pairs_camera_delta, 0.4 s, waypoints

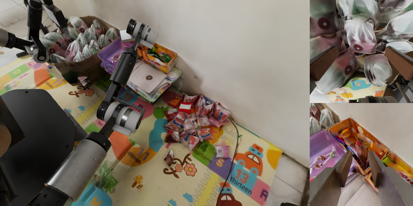R -104 -372 859, -4 -26 96, 99 -17 0, 25. L -576 -443 961, -2 54 84, 72 59 -36, 74. Camera 916, 0 -51 -86

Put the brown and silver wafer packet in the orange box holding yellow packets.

R: position x=+35 y=+74 z=-64 rotation rx=-8.3 ry=-1.4 rz=+4.4 grip=-1
